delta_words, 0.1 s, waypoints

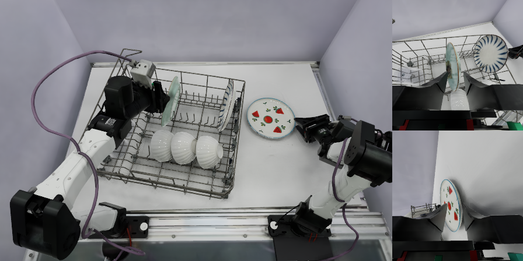R 427 815 507, -14 40 91, 39 86 -32, 42. L -116 608 486, 47 32 82, 88 -18 -43, 40. Camera 856, 0 87 50, 100 0 0

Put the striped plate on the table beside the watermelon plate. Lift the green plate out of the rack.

R up 34 near 3 tipnear 1 cw 1 tipright 10 open 1 L right 0 tipaway 0 close 1
